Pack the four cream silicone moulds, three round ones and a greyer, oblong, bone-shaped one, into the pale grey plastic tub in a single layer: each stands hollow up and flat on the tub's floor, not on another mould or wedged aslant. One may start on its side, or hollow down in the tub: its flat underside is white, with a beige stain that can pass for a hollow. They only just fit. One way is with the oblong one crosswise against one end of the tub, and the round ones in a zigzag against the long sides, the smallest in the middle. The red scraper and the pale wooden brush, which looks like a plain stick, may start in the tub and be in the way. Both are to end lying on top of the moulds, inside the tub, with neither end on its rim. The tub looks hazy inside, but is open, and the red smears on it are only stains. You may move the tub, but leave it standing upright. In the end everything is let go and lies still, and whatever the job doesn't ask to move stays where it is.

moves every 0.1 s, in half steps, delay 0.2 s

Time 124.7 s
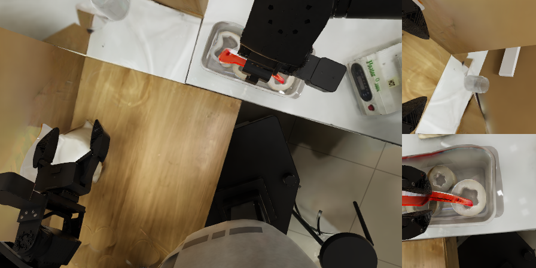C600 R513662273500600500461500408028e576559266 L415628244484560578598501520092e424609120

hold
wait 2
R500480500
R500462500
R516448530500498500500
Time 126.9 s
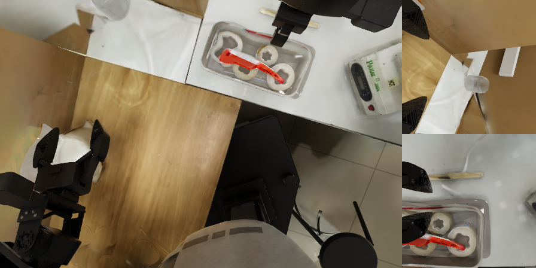C600 R526652293500600500467500406032e580546266 L415628244484560578598501520092e424609120

R516496520500498498500
R512500519
R512506523
R515506526502498500500
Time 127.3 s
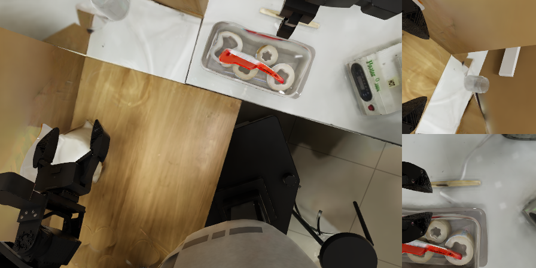C600 R529652297500600499468499405032e580543266 L415628244484560578598501520092e424609120

R515506526
R517506526
R518506524500498498500
R514506521
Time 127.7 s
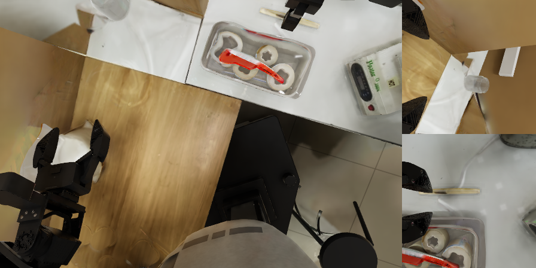C600 R531654302499600500469500405032e580543266 L415628244484560578598501520092e424609120

R509502516
R506508509
R503514507
R504518503
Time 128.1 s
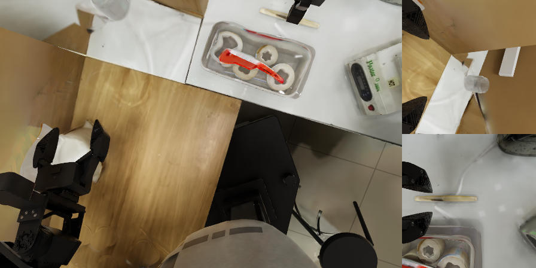C600 R534655306500600500470500405032e580543266 L415628244484560578598501520092e424609120

R504516501
R502514500
R502514502
R504512503
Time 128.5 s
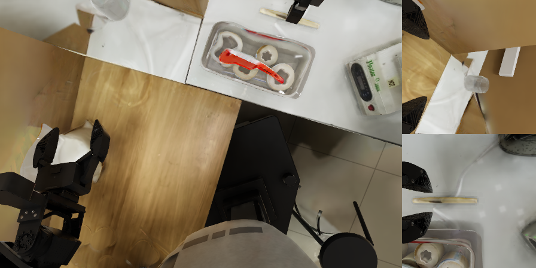C600 R534658306500600500470500405032e579545266 L415628244484560578598501520092e424609120

R504512501
R504510501
R504510503
R502510502
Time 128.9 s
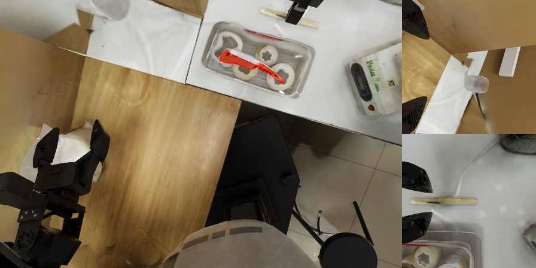C600 R534660307500600500470500405032e579546267 L415628244484560578598501520092e424609120

R502510500
R502510500
R504510503
R502510502
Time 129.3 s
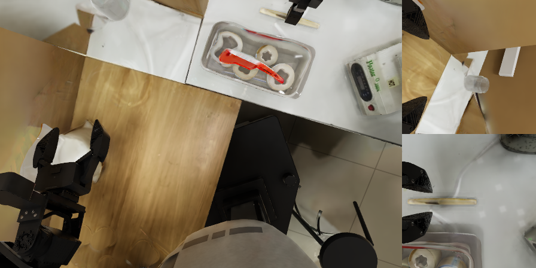C600 R534662307500600500470500405032e578547267 L415628244484560578598501520092e424609120

R504508501
R502508500500498500500
R502508500
R504506501
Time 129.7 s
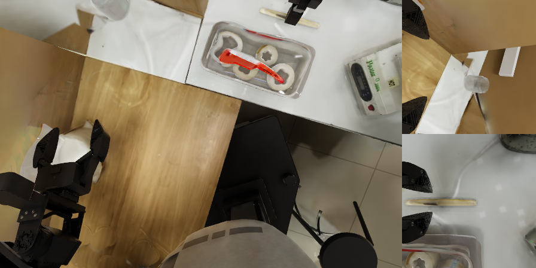C600 R535664308500600500470500405032e578547267 L415628244484560578598501520092e424609120

hold
hold
hold
hold
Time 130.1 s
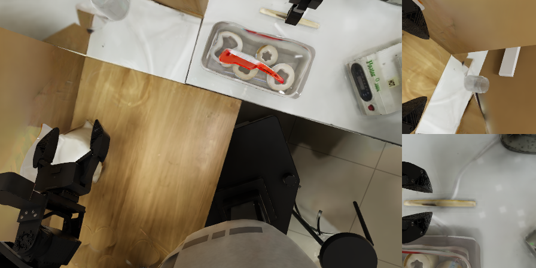C600 R535665308500600500471500404032e578548267 L415628244484560578598501520092e424609120

R500508498
R501516496
R503518496500502500500
R502516498
R500514498
R498512500
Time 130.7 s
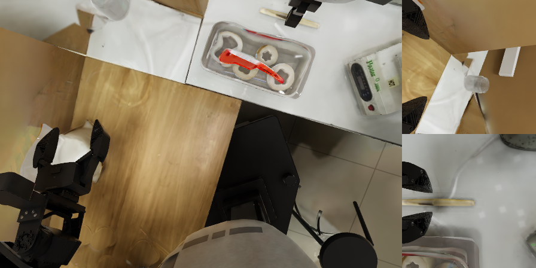C600 R536668307500600500470500405032e577549267 L415628244484560578598501520092e424609120

R500510500
R500510502
R500508502
R500508500
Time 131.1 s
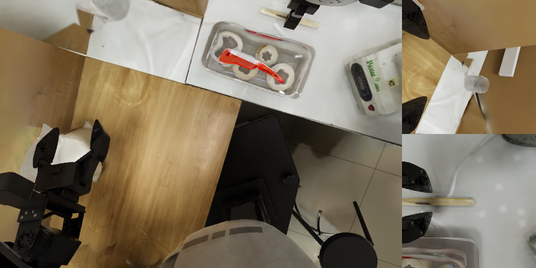C600 R535670307500600500470500405032e577551267 L415628244484560578598501520092e424609120

R500510500
R500508500
R502506500
R502508502
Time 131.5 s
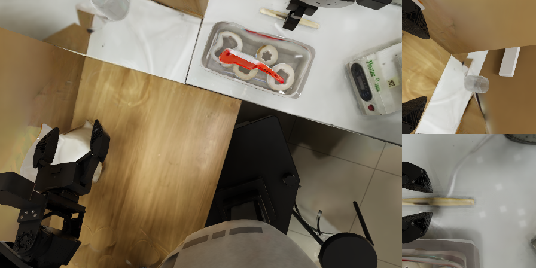C600 R535672307500600500470500405032e576552267 L415628244484560578598501520092e424609120

R502510502
R500510500
R500508500
R500508500
